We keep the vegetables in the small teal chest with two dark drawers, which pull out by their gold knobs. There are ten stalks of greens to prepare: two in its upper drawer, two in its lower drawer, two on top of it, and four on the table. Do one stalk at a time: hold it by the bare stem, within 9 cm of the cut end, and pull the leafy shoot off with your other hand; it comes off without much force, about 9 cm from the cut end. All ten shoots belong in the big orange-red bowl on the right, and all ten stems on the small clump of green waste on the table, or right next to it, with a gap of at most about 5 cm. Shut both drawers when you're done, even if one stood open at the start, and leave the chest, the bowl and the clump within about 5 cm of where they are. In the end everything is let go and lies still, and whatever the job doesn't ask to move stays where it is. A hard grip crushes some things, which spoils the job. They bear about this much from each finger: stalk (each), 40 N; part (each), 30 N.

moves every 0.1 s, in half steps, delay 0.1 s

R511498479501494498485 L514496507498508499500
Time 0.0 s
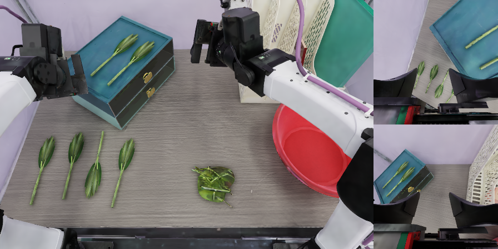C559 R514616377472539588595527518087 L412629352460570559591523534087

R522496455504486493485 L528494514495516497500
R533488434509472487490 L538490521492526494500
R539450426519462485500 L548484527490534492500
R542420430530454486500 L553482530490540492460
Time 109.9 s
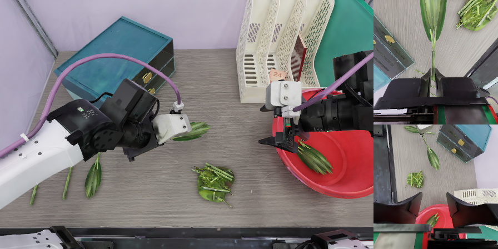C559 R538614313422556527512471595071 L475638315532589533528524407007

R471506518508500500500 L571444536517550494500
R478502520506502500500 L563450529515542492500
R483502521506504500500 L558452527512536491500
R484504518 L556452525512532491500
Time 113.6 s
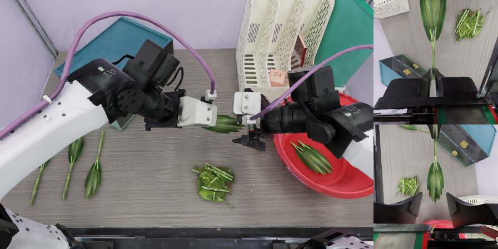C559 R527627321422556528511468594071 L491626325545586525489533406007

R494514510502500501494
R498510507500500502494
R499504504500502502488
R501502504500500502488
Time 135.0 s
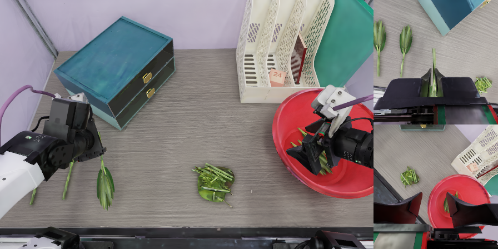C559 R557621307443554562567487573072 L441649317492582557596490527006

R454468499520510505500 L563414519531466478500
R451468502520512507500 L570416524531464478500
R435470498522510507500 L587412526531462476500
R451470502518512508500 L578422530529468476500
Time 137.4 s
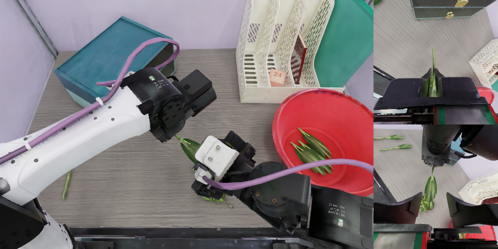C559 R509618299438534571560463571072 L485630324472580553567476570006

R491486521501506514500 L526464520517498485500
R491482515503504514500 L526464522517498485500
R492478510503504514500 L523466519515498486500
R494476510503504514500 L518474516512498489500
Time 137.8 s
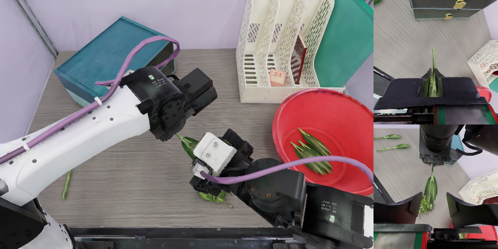C559 R509619301438534571561463570072 L486628324474579555566473570006

R496476509503504514500 L511486510508500492500
R496476509503504514500 L505492505505500495500
R496480507503502512500 L502496501
R500484506500502508500
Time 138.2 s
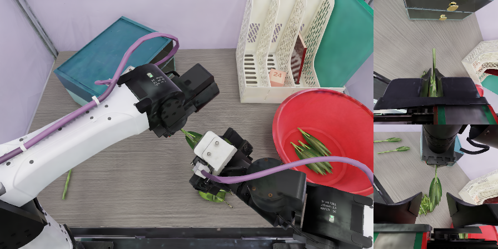C559 R508618301437531572562464569072 L488626326476577559565467569006

R500492502 L497498497
R500496500 L495498495
R500496498 L495498495
R500496498 L495500495
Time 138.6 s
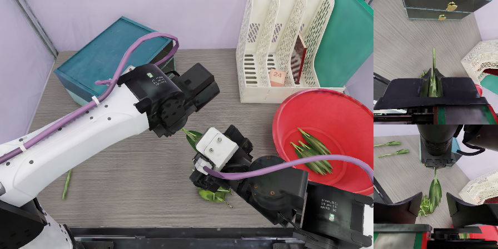C559 R508617302438530572564465569072 L488626327477577559564467569006

R500496498 L495502497
R500496498 L497504497
R500496500 L500504498
R500496500
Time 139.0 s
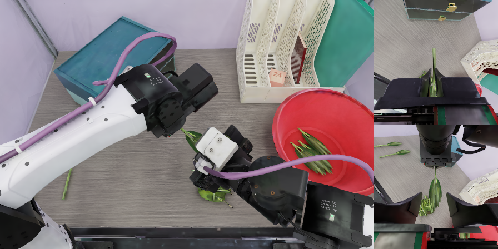C559 R508617302437530572564466569072 L488625326477577559564466569006

R500496500
R502496500
R502496500
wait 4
R500514508
R502530516
R501540522
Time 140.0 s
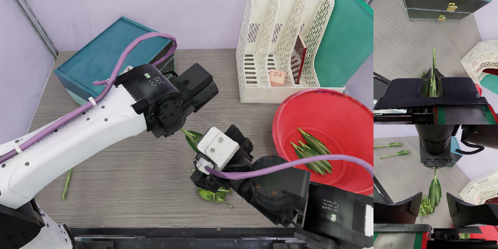C559 R508617302437529572564466569072 L488625326477577559564466569006

R500552525
R495558522
R495554520
R492544518504496499500
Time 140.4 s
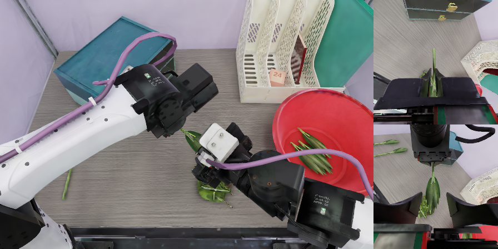C559 R509622306438530573565468569072 L488626326477577559564467569006

R492540517506496499500
R492536517506496499500
R493534514504496499500
R497528511504496499494
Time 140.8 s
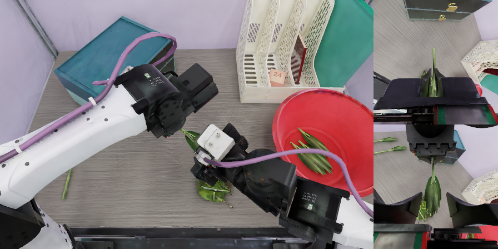C559 R509627308438530572565468569072 L488626326477577559565467569006

R498522507504498499494
R499518502503498497488
R500518500503498495488
R500520500503498495488
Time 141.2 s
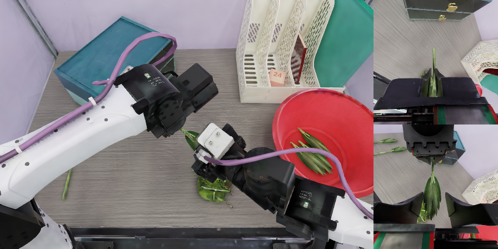C559 R508627309437529572565468569058 L488626326477577559565467569006

R500520500503498495488
R500520500503498495488
R500512500501498498488
R500502500502498500488
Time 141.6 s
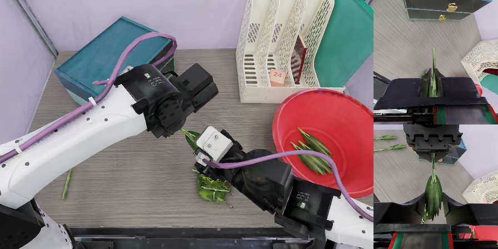C559 R508630309437530572564467569045 L488626326477577559564467569006

R500498500500500500488
R500498500500500500488
R500498500500500500488
R500498500500500500494
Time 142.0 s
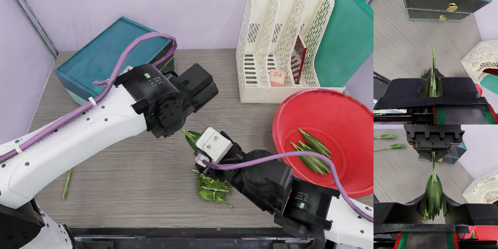C559 R508630309437529572564466569041 L488626326477577559564467569006

R500498500500500500494
R507498494500500500494
R512498489500500500504
R516498483
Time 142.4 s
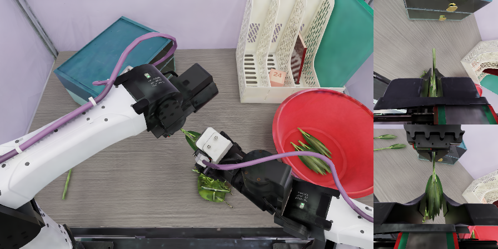C559 R508630309437529572564466569041 L488626326477577559564467569006

R520498481
R522498480 L495500503
R517498485 L493500504
R515498486 L489500505
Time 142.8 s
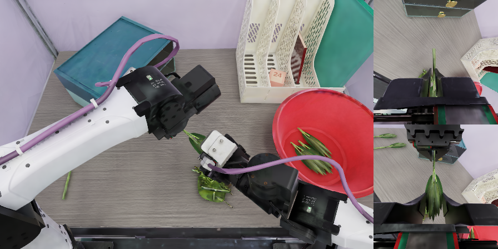C559 R511630308437529572563466569041 L489626325479578559565466568006

R515500484 L491500504
R516508483 L493498504
R515512484 L495496503
R514516488497502495500 L497498503
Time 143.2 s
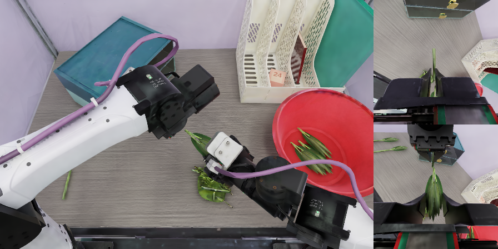C559 R512628306436526572564466569041 L488626325477578558565467569006

R510518491497504495500
R511518493497504495500
R509514494497504495500
R509512496497504495500
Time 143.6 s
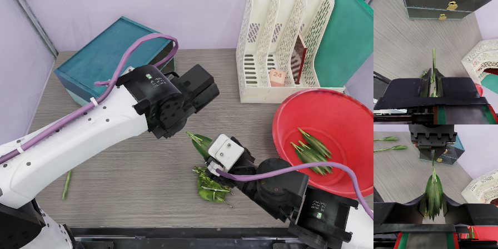C559 R512628306436527572564466569041 L488626326477578559565467569006

R507510496497504495500
R505508497
R504504499
hold
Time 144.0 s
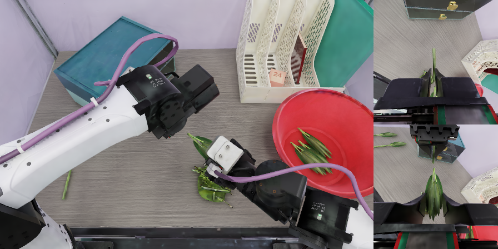C559 R513630305438530572563465569041 L488626326477578559565467569006

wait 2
R498496500
R498496500
R498496500
R498496500
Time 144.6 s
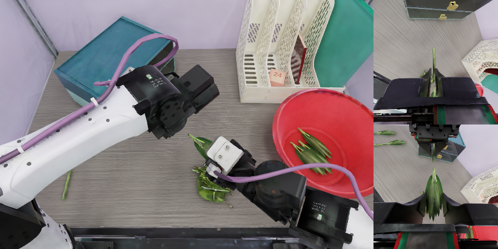C559 R514630305438530573563465569041 L488626326477578559565468569006

R498496500
R498496500
R529496507492502502500
R557496514484506500500
R554496511485506500500
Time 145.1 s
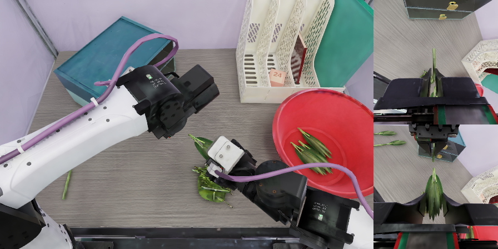C559 R517630306439531573565467568041 L488626326477578559565467569006

R560500508481504497500
R557502504476500496500
R573500511470504495500
R559494506477502498500
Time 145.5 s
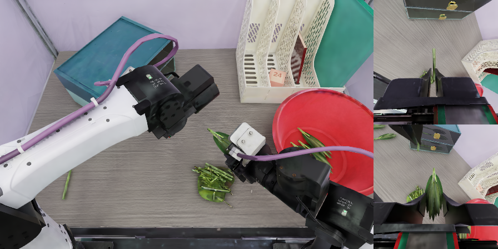C559 R530630310447538576571472564041 L488626326477578559565467569006

R555496498475498498500 L508506492499502502500
R557504496473496499500 L518514483499506502500
R573502504470500497500 L527522475497508505500
R556496500477496498500 L525524477497508505500
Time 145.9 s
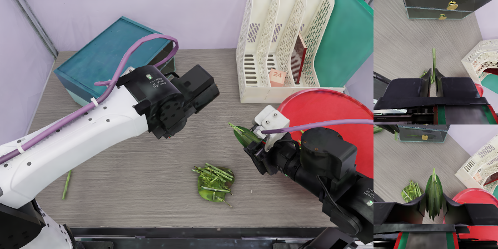C559 R540630312452546575576479562041 L488627325477578559565468568006

R549494496477490498500 L536530470496512507500
R550500496474490496500 L541540467494516510500
R567500504472494497500 L548550461493522514500
R551498499479492497500 L543548466493520512500
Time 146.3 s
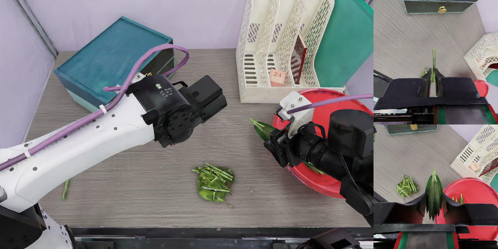C559 R554629315458555572581486557041 L493630321479578559571471564006

R547498498477488498500 L543548466493520514500
R551500497475488498500 L543548466491522515500
R567492504475492500500 L549552459492524517500
R552492501482492501500 L543546465491522515500
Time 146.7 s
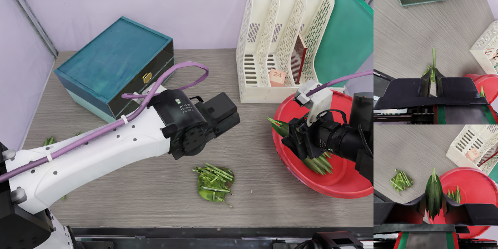C559 R564630317462564567583491555041 L498634317480578559577475558006

R547498497480490501500 L540546463491522515500
R549498496478490501500 L540546463491522515500
R565492506476494502500 L546552455489524515500
R553494505480494503500 L542548461491522513500
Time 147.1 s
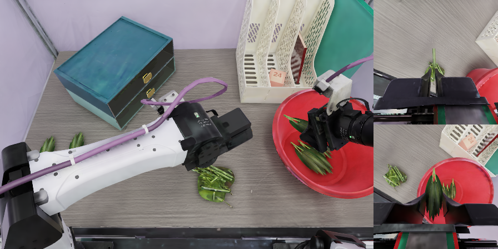C559 R578629319467572561586496551041 L503640312482579559585483550006

R549502500486490503500 L542546461491520513500
R549508498493486506500 L542542463490520511500
R565510504496486507500 L545546458489522513500
R545504507500486506500 L540538463490518509500
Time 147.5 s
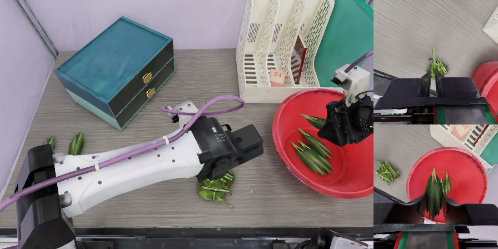C559 R587631320469576556587499550041 L507645308482579558589489543006

R535518508501484506500 L544534462489520507500
R528532505504484507500 L546534462489520507500
R529534507504486509500 L545534464489520507500
R526556506504488509500 L547544459487522507500
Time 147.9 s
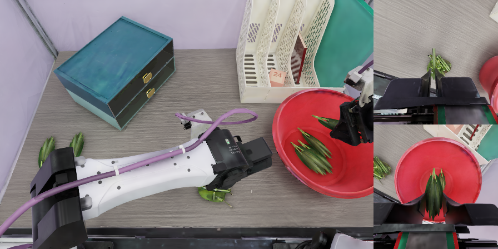C559 R598635321469578555586500550041 L511650304482579558594495535006

R514572507506486509500 L547550457488522509500
R503580503506486509500 L545550458489520507500
R499580504506488507500 L546552460489516505500
R498570507508490506500 L538550464490510501500
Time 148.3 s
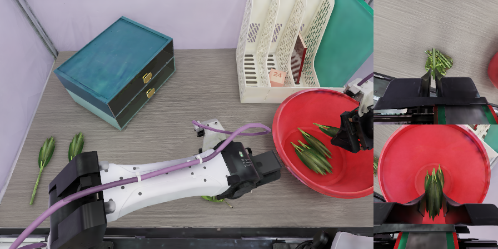C559 R600646321467578553585501552041 L516657300484580558596501526006

R496562507510492506500 L533548469492506500500
R494540508508492506500 L527538475493504498500
R494538508508492508500 L522540474494502500500
R492534508508492508500 L516540475494502500500
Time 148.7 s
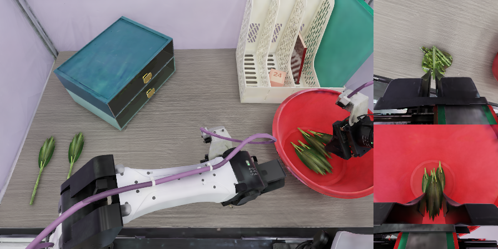C559 R601654321467578553585499553041 L519660299485580558597500525006

R488534503506492509500 L512542474492502502500
R487534499504492509500 L506544476492502502500
R487528499504492509500 L507542478492502502500
R487528499504494509500 L507542478492500502500
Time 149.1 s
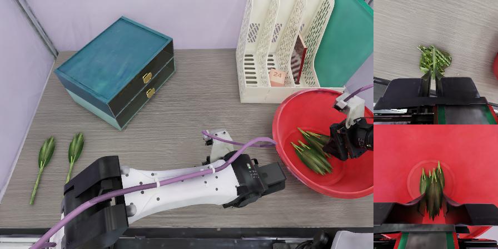C559 R602657321468578554585499553041 L519663299486580558597500524006

R487524497503494512500 L507536478492500502500
R487524497503494512500 L507536478492500502500
R487524497503494512500 L504538476493502504500
R484526496503494512500 L504540476493502504500
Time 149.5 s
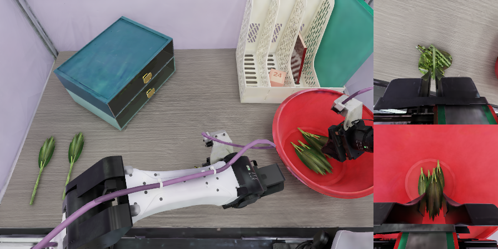C559 R602660322468577555585498553041 L520665299486580558597499524006

R484522494503492512500 L502536477493502504500
R484514496502492510500 L502532477493500504500
R484510496502492510519 L504524476492500502514
R482508494503494512519 L504522476492500502514
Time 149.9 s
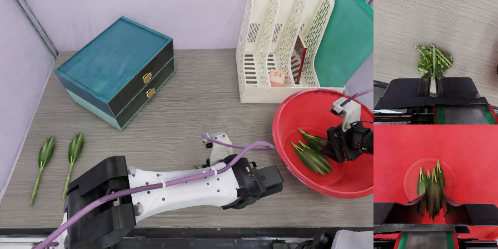C559 R602662322468577555585498553043 L520666299486580558597500524007

R482508494503494512516 L504522476492502502512
R482508494501494512500 L504522476492502502500
R484506494501494510500 L503520479492500502500
R489504497500494508500 L500516485
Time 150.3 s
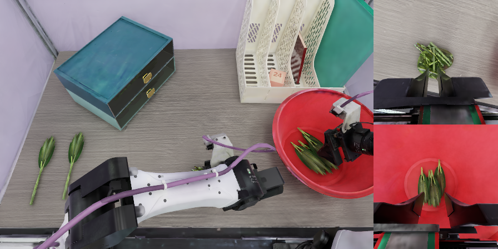C559 R601662322466576555584499554059 L520668297486581557597500523020

R491502496499496504500 L499508494
R493502496
R495502495 L500496502
R497502495 L500496502
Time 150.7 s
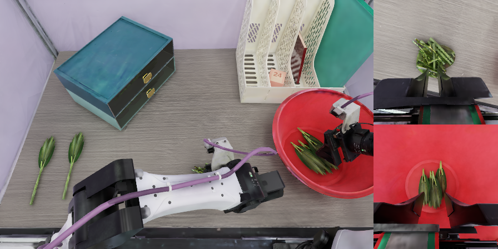C559 R600662322463575555583501555059 L520670296486583555597501524020

R497502495 L500496502
R497500497 L500496502
L500496502
L500496502
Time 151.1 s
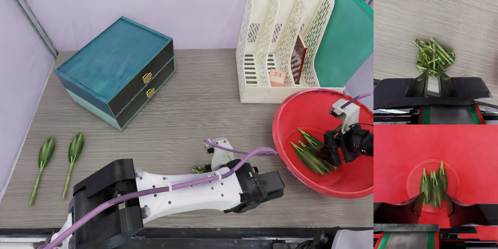C559 R600663321462575554583502556059 L520670296486583554597501524020

L500496502
L500496502
L500496502
R502476500 L490472502
R502452500 L480448503
R498426500502500500500 L453444503500504500500
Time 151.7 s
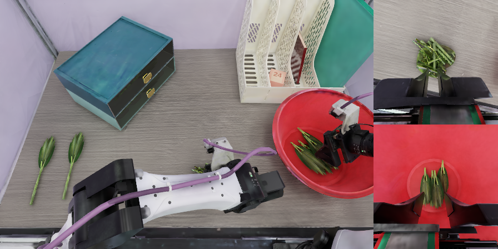C559 R599663320461576552583505555059 L519670295484583554597503524020

R498400509508498498500 L431440503499506496500
R497388511510498498500 L410444504499508494500
R496416507508498500500 L432460509499506494500
R486422501507496502512 L441478511499506494520
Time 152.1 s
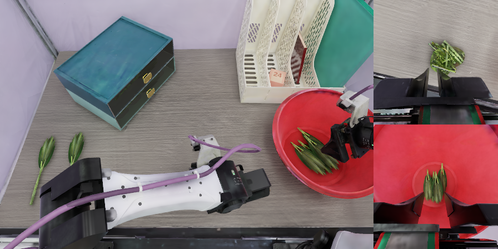C559 R600650321462575554583502556059 L507662295484583554597504523020

R477420500508494506512 L440494509497508495520
R474404502510492506509 L419502504495510495514
R479414507513492503500 L439492505497508495500
R477420506513490503500 L446486507498508490500
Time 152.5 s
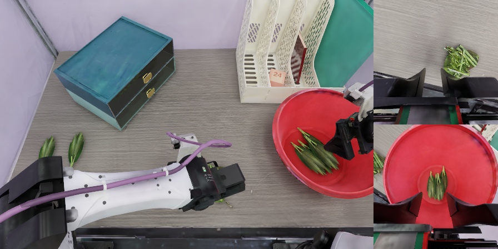C559 R598643320460574554582504556071 L496663295484584552598506521040

R476430502511490503500 L448490507498510490500
R474424502512490505500 L423500505496510493500
R481432507513492503500 L438498507497508495500
R481436505513492501500 L444496508498508492500
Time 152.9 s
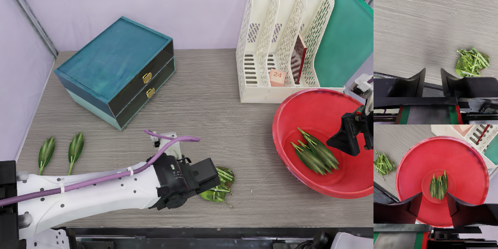C559 R595635319457572555581504559071 L485662295486585551598505519040

R481442505511492501500 L444498506498510492500
R481440507511492501500 L422504503497510495500
R485446508512494499500 L441500503499510494500
R489458507510496499500 L446498505499512494500
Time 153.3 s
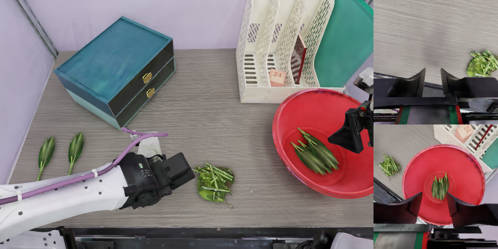C559 R593630319454570555580505560071 L472662296488586549598504518040

R493468506510496499500 L441502504499512494500
R494470508510496499500 L421508505495512495500
R496470509510496498500 L439504503497510497500
R499470511510496498500 L445502503497514495500
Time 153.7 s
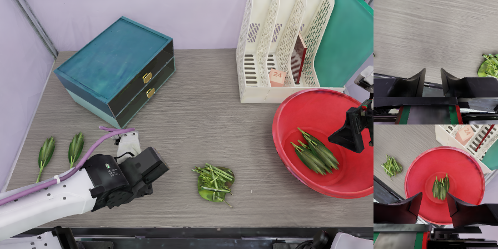C559 R592629319453570554579505561071 L462662296489587548599503517040

R499474511510498498500 L443506502497516497500
R498482507508498498500 L422510501495516497500
R497494503 L441506503499514496500
L447506503499516496500
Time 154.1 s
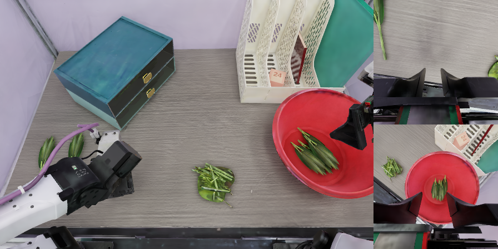C559 R592625320453568557579502562071 L449662296491588547599502516040

L443508502498520499500
R502502501 L433512503496518499500
R502502501 L425508504497518497500
R502502501 L427508504497522497500
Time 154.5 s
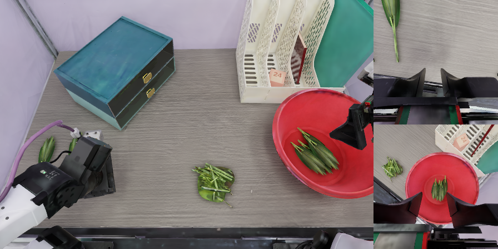C559 R592625320453568557578502562071 L437662296492589545599502515040

R502502501 L447510501497524497500
R502502501 L451510502500526498500
R502502501 L451510504500528498500
R502502501 L444510506499524496500
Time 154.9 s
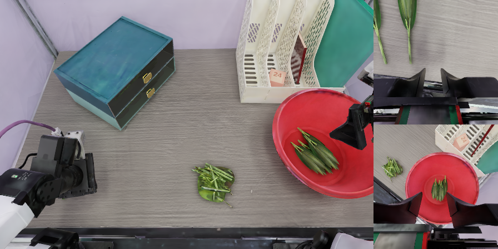C559 R592625320453568557578502562071 L426663296493590542599502512040

L442508508501522498500
L453508512503526497500
L460506514503526497500
L476502518507524496500
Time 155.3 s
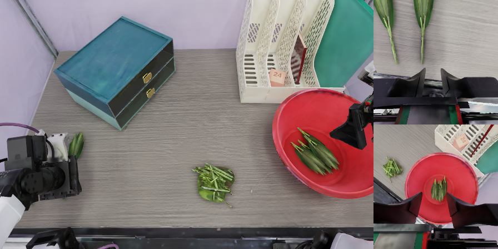C559 R592625320454568557578501562071 L416664294494592538599501511040

L479498524510522498500
L479492530512520499500
L479492530512516499500
L477490533515512500500
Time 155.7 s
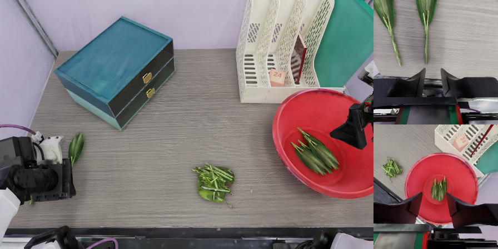C559 R592625320454568557578501562071 L413666293498593536600500506040

L480486534516512500500
L478486534516510500500
L482486534515510500500
L482486534515510500500
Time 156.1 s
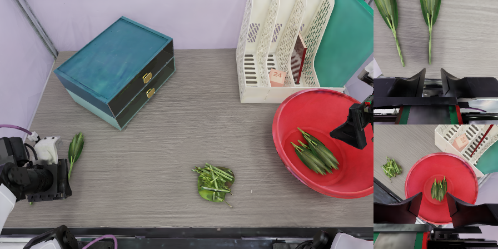C559 R592625320454568557578501562071 L410666293499594535600500505040

L481488532515510500500
L479488532515508500500
L483488531515508500500
L489486532515508500500
